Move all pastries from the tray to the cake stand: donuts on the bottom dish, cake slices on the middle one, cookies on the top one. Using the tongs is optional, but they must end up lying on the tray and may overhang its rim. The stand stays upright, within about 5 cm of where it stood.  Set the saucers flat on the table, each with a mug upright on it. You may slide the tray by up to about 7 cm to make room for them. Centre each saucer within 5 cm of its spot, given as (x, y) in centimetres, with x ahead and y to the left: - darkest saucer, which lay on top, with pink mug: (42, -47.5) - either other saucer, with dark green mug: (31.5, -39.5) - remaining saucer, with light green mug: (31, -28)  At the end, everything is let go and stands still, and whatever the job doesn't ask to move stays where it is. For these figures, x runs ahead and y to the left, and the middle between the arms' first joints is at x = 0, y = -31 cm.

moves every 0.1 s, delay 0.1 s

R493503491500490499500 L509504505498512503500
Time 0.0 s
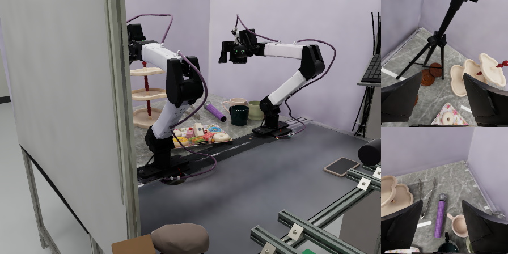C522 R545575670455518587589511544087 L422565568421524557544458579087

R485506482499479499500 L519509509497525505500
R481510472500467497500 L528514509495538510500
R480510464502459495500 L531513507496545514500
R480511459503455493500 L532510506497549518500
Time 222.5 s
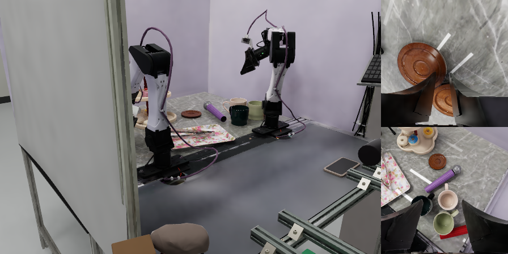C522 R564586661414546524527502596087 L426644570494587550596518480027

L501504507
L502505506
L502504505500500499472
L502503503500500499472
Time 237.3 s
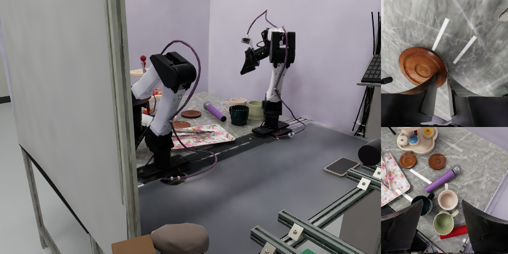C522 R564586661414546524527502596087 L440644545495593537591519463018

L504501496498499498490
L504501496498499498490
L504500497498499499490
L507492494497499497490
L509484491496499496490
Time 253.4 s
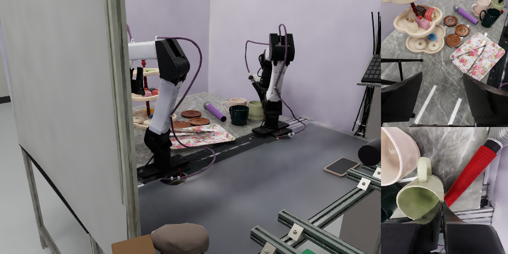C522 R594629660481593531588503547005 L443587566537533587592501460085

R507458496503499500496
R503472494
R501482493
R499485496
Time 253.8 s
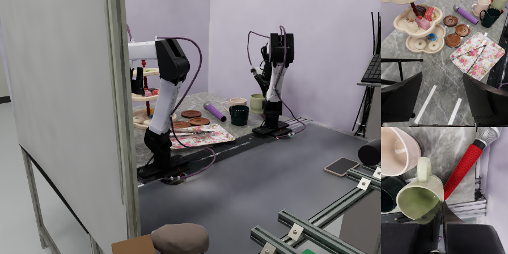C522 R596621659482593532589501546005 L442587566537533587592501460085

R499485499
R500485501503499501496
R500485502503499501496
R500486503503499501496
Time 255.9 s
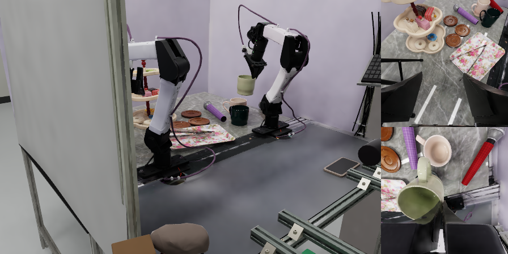C522 R574595646481591536593506535005 L442587566537533587592501460085

R431523488500520499496
R428526493502519498496
R424526497505518499496
R421525498507517500496
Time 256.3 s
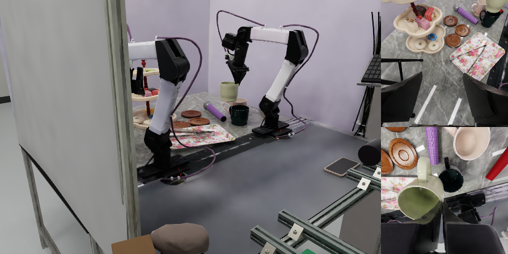C522 R552601636487595529595504531005 L442587566537533587592501460085

R417521500509515502496
R414518500510514504496
R413518500510513505496
R418519499510511504496
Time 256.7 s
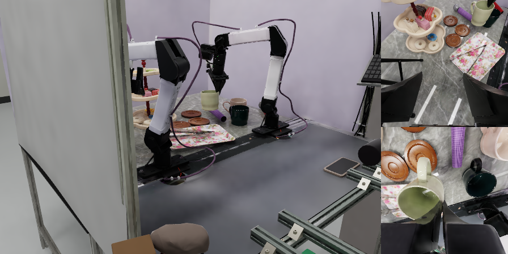C522 R529609631492595529597500525005 L442587566537533587592501460085

R423519498509510503496
R432519498509509503496
R440519499509509502496
R455521502509508502496
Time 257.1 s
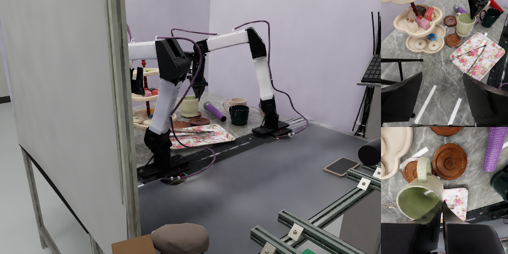C522 R505616627492595530598501521005 L442587566537533587592501460085

R466523504509507501496
R481523507508506501496
R489522509509505501496
R492514510509504502496
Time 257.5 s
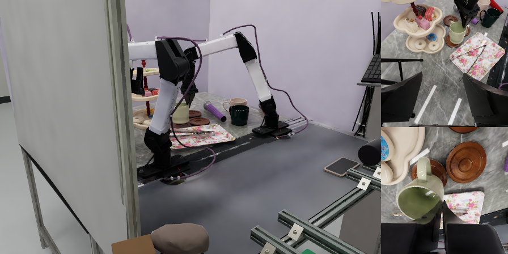C522 R496623625494595531599501517005 L442587566537533587592501460085

R496510510509503501496
R500509509508503499496
R502509509508502498496
R503509509508502498496
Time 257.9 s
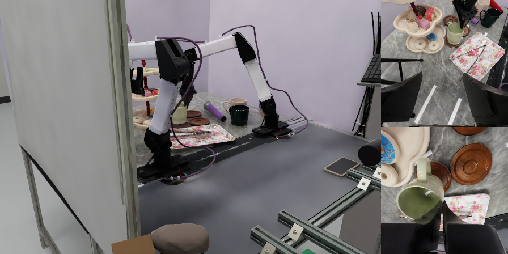C522 R494624625491594532599504516005 L442587566537533587592501460085

R503509509508502498496
R503508508507502498496
R502506507506502498496
R500503506504501499496
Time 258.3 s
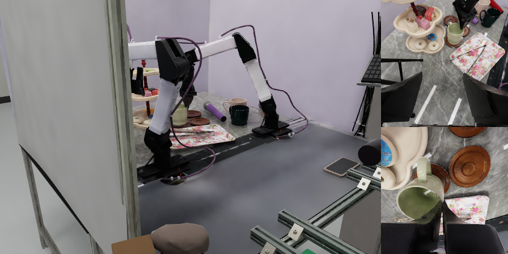C522 R494626626492593535599502515005 L442587566537533587592501460085

R500501504
R501499502
hold
hold
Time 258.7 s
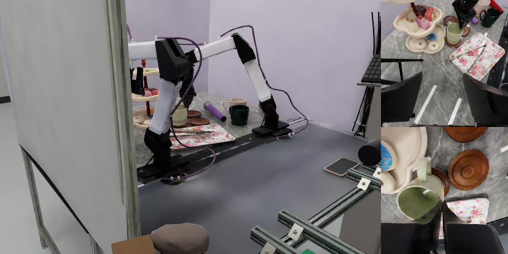C522 R494627628493592538599501514005 L442587566537533587592501460085

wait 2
R501502499
R502505498
R502507497
R500507497
R498503497
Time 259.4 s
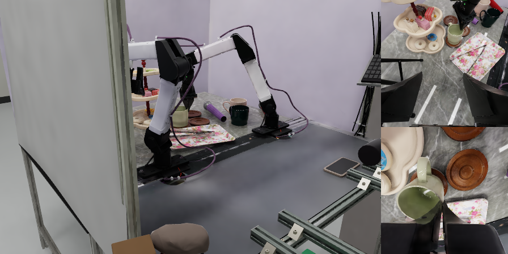C522 R496629627495592538599500514005 L442587566537533587592501460085

R497501497
R498501497500500501526
R499501497500500501526
R499501497500500501523
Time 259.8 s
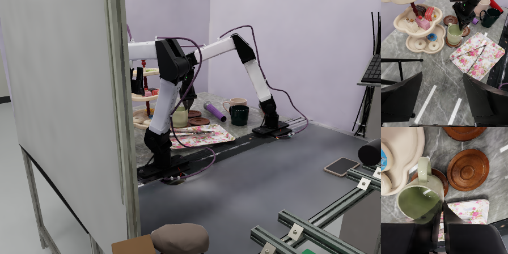C522 R495629627494592539599501514017 L442587566537533587592501460085

R501501498
R503500499
R502499499
R502499500
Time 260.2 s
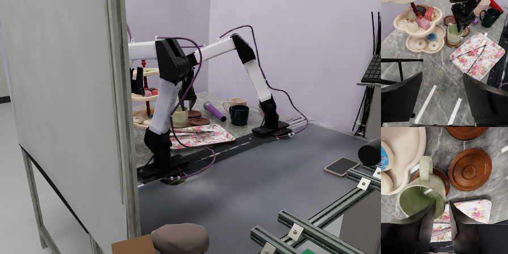C522 R494630627493592539599502514030 L442587566537533587592501460085

R502499500
R502499500
R502499500
R501498500
R500497500
R500497500
R500497500
R500497500
R500498500
R499498500
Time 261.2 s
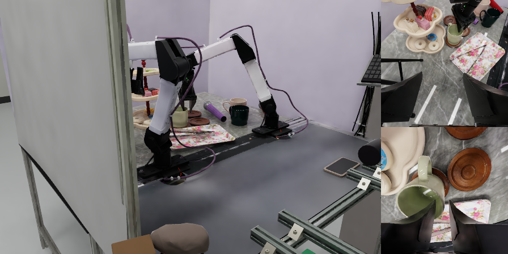C522 R495630627493592539599501514030 L442587566537533587592501460085

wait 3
R500487500
R501473500
R514460507
R528450515500499500500
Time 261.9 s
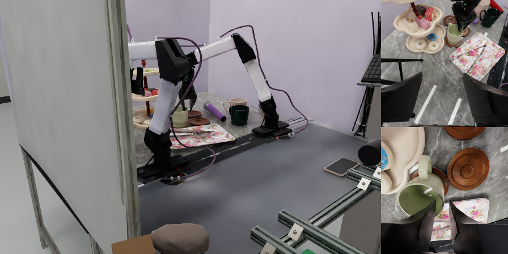C522 R495627627493592539599501514030 L442587566537533587592501460085

R553455527
R571464536500497497500
R585480541499496494500
R586489539498494492500
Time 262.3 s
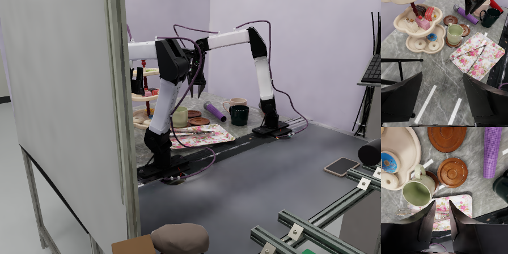C522 R505612633489591541599506513030 L442587566537533587592501460085

R581498536497492493500
R578504535497491494500
R575513535497490495505
R570517538498489498505
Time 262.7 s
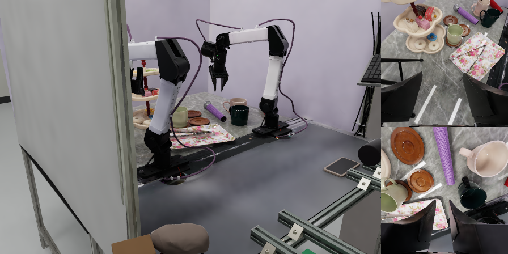C522 R537608648495591541599500511030 L442587566537533587592501460085

R564522539498490499500
R561526539498490500500
R551526535498491502500
R542525531498492503500
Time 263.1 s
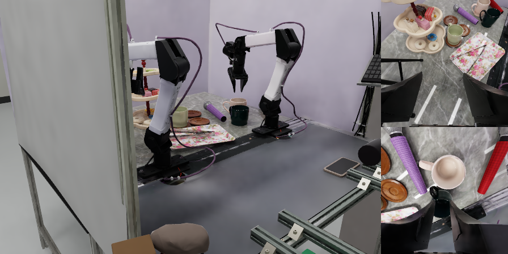C522 R560611658499592540600497509034 L442587566537533587592501460085

R526519525499492504500
R515515522500493505500
R502510515501492505500
R497509510500493504500
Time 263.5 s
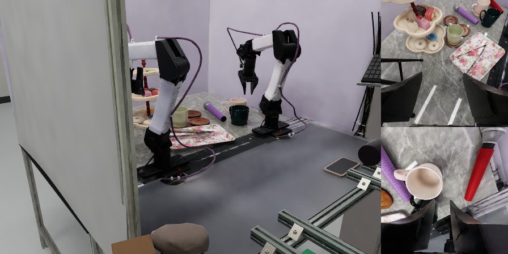C522 R575617665499592538600498509034 L442587566537533587592501460085

R493508507499494504500
R493507506499496503500
R494507505499497503500
R494507505499497503500
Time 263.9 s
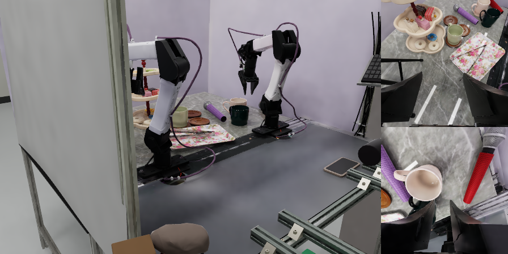C522 R575617666496592539599499512034 L442587566537533587592501460085

R495507504499498503500
R496507503
R498505501
R499502501
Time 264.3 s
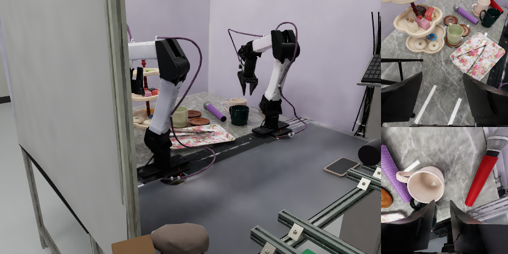C522 R573619667493592538599501514034 L442587566537533587592501460085

hold
hold
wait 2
R500510505
R499521511
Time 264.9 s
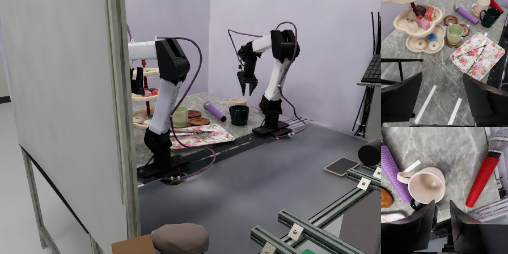C522 R573619667492592538599502515034 L442587566537533587592501460085

R499528510
R499529508
R498521507
R498516508503500501500
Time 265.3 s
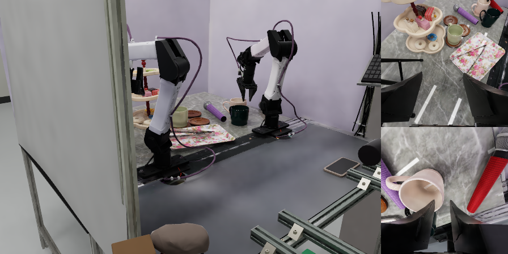C522 R574627668494593535599501514034 L442587566537533587592501460085

R498509508503500501500
R498504507
R498500505
R499499504
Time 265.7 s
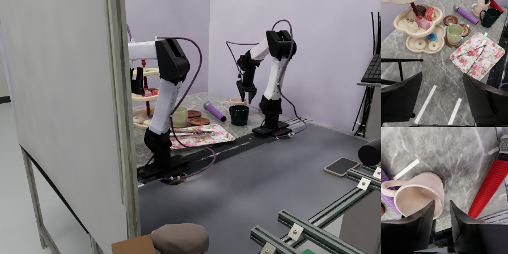C522 R573631669493593537599502514034 L442587566537533587592501460085

R499499502501499500466
R499500501501499500466
R499500501500500500476
R500500501500500500495
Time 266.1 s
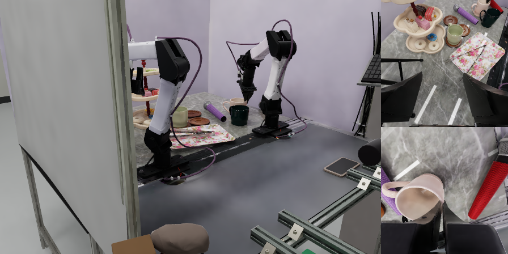C522 R573631670493592538599502514006 L442587566537533587592501460085

R500500501500500500495
R500500501500500500495
R500491499
R501482497499500499495
R501469498
R500457499
R499454504503500501495
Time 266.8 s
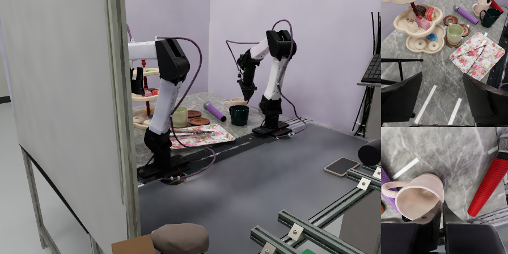C522 R574630668494593535599501514006 L442587566537533587592501460085

R499458504504500501495
R500471500
R500478498
R500481500
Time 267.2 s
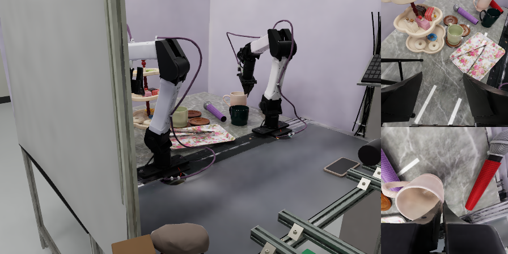C522 R573622670494593535599501515006 L442587566537533587592501460085

R500482502504501501495
R499481504504501501495
R499483504505500501495
R499488503504501501495
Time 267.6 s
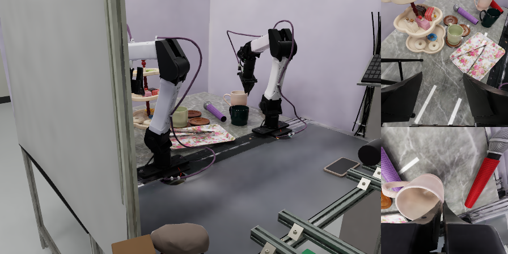C522 R573619669494593536599501514006 L442587566537533587592501460085

R501496501
hold
R501503500
R500502501
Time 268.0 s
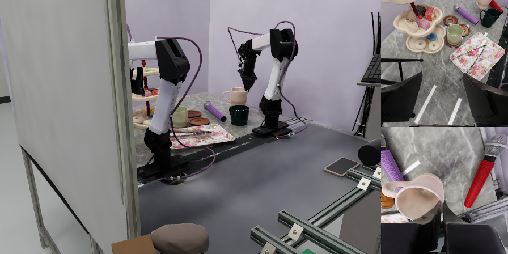C522 R573617670493592538599502514006 L442587566537533587592501460085

R500502501
R500502501
R499502500
R499502500
R499502500
R499502500
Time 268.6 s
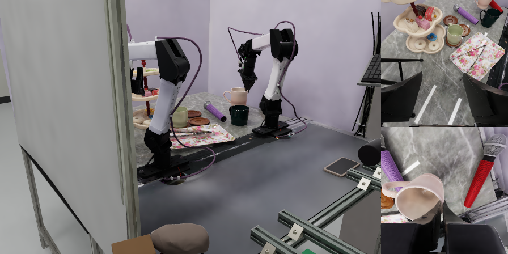C522 R573617670493592538599501514006 L442587566537533587592501460085

R499502500
R499502500
hold
hold
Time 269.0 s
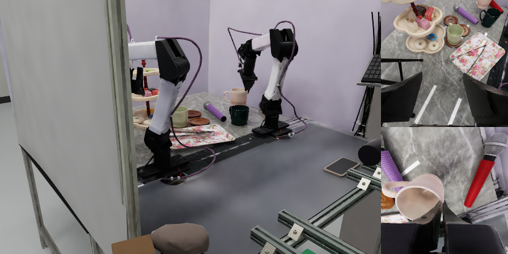C522 R573617670494592538599501513006 L442587566537533587592501460085

hold
R483498504500501501495
R466495508500502501495
R440491512500502502495
R424486516501504503495
R417488512501505502495
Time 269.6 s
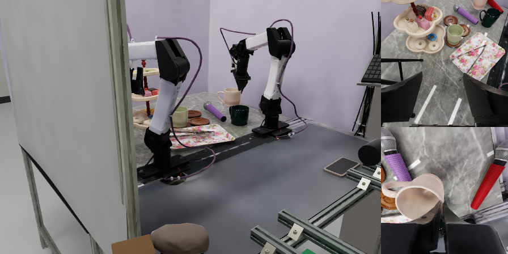C522 R562617672493593537599501516006 L442587566537533587592501460085

R417493507500506501495
R422501499500506500495
R427505495499505499495
R436508493500505498495
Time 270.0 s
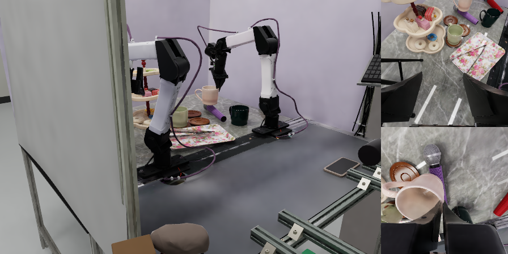C522 R532616674490592537598503518006 L442587566537533587592501460085

R443508494501504498495
R457512496501504498495
R469515498501504498495
R486517500501504498495
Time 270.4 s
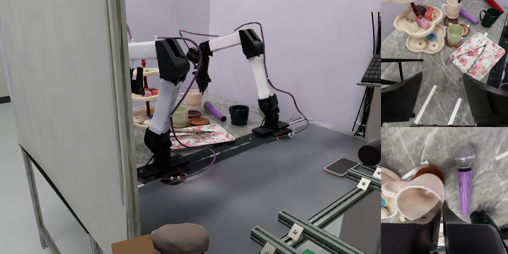C522 R512621672491593537598503518006 L442587566537533587592501460085

R497517503502504499495
R502509504502503500495
R503504505503502500495
R504502504
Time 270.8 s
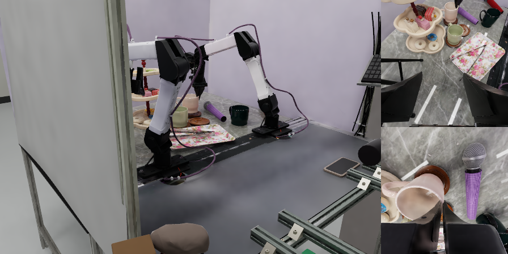C522 R509626671492593536599502516006 L442587566537533587592501460085

R504501503
R505501503
R505501502
R505502502
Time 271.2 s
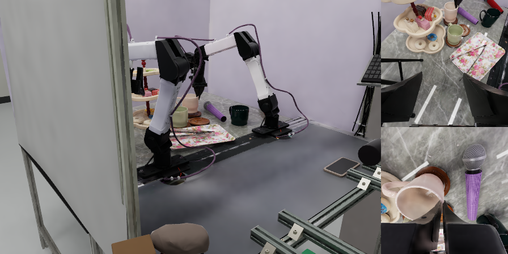C522 R509626672492593537599502515006 L442587566537533587592501460085

R504501501
R503499501
R501498501
R501497501
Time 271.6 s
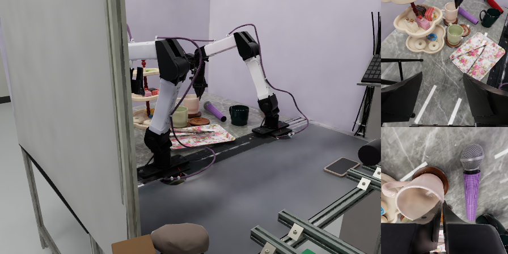C522 R510627672494592538599500515006 L442587566537533587592501460085

R500498500
R500497500
R500497500
R500497500
R500497500
R500497500
R500498500
R500501499
R500504498
R500506498
R499506498
R498502500
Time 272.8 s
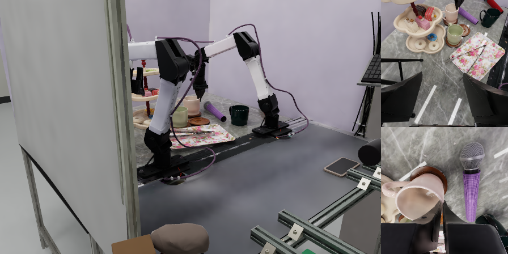C522 R511629671495593537599500515006 L442587566537533587592501460085

R498502500
R499501499500501501525
R499501499500500501525
R499501499500500500523
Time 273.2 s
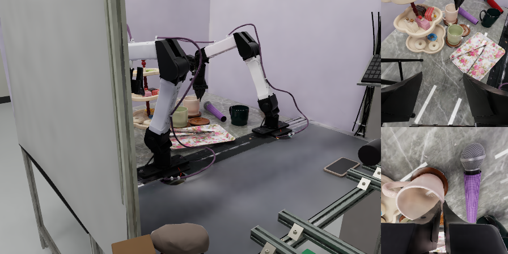C522 R510629672493592538599501514017 L442587566537533587592501460085

R501503498
R503504497
R503505497
R503505497
R503504497
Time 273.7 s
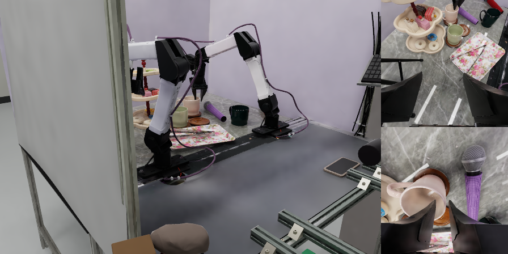C522 R510628672492592539599502514030 L442587566537533587592501460085

R502503497
R502503498
R502503498
R502503498
R502503498
R501502498
R501502499
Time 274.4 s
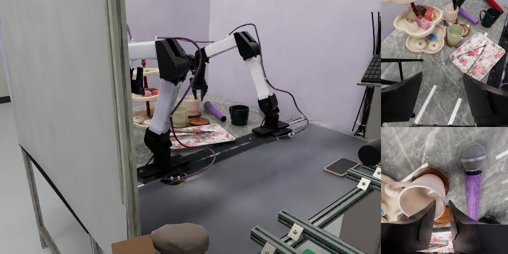C522 R510629672493592539599502514030 L442587566537533587592501460085

R501502499
R500502500
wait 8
R501489500
R502476499499500499500
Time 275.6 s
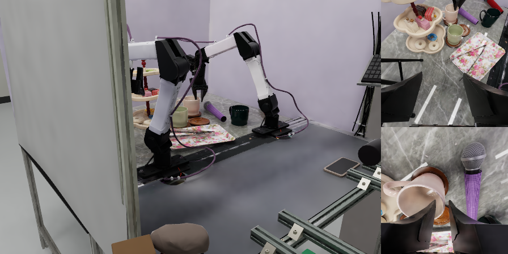C522 R510629671494592538599501514030 L442587566537533587592501460085

R513461493500500500500
R521448489
R544449476
R561446466502500503500
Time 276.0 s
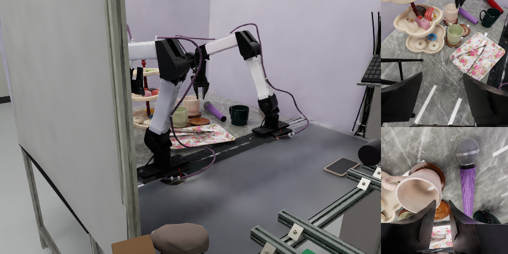C522 R512625670496593536599498514030 L442587566537533587592501460085

R575456459502500503500
R578465458501500503500
R577483461
R577496460
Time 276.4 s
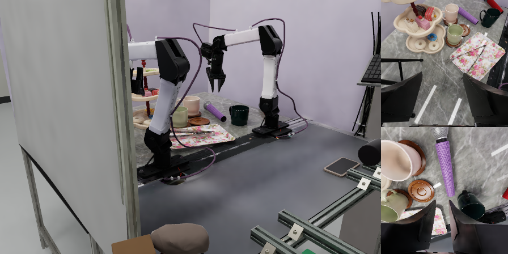C522 R534611656494592539599500514030 L442587566537533587592501460085

R573510459499499501505
R569517459499498501505
R558519464499498501505
R549518469498497501500
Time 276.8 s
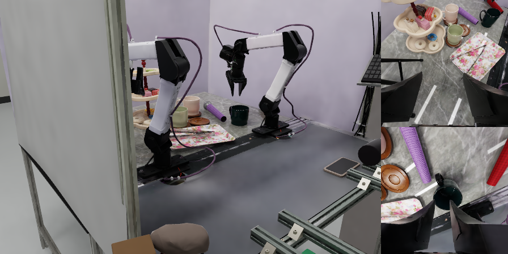C522 R556613646496592540599499512034 L442587566537533587592501460085

R534514477498497502500
R525512482497497502500
R513507488497497502500
R504503492497497502500
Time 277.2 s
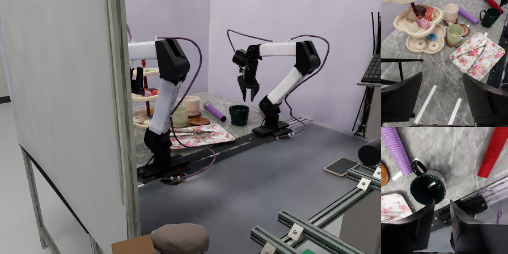C522 R571618638496591540599499512035 L442587566537533587592501460085

R499501495497497502500
R498501496497498502500
R498501496498498502500
R498501496498498502500
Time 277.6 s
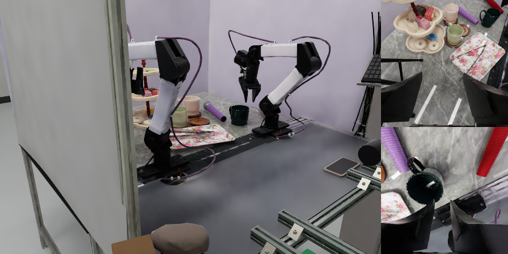C522 R572619637496592540599499513035 L442587566537533587592501460085

R498501497498499502500
R499500498
hold
hold
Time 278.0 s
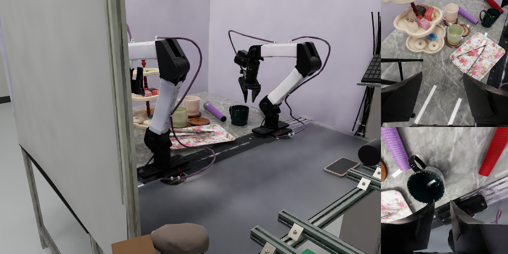C522 R571619636494592538599501514035 L442587566537533587592501460085

hold
hold
hold
R499511506
R498522512502500501500
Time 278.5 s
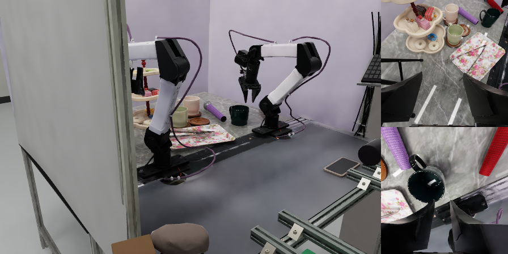C522 R571619636494593537599501514036 L442587566537533587592501460085

R498528512501500501500
R495526512
R491519511503498503500
R490517511504498503500
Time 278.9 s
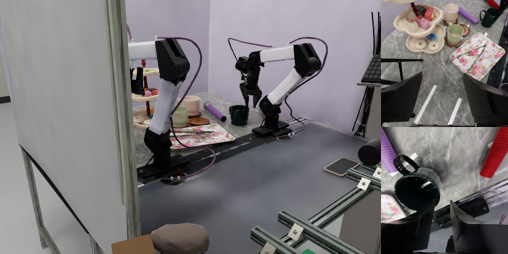C522 R573627636496593535599499513036 L442587566537533587592501460085

R491510510504499503500
R492505510503499503500
R492500509503500503500
R493499508503500502500
